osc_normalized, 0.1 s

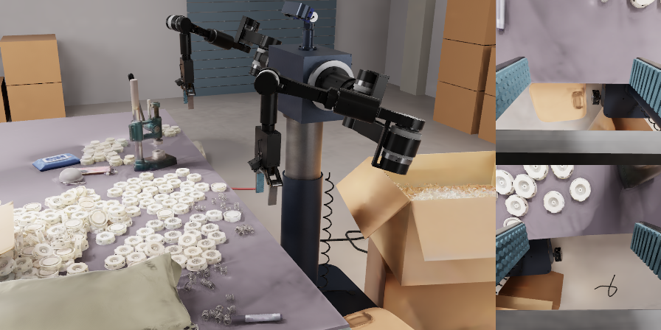R 317 -482 315, -2 -3 -100, -6 -100 3, 84. L 329 431 255, 3 1 -100, -1 -100 -1, 84. Camera 868 1736 873, -33 -88 -34, -94 35 0

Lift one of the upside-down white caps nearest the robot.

[0.034, 0.104, -0.195, -0.039, 0.012, -0.047, -1.00, 0.000, 0.000, 0.000, 0.000, 0.000, 0.000, -1.00]
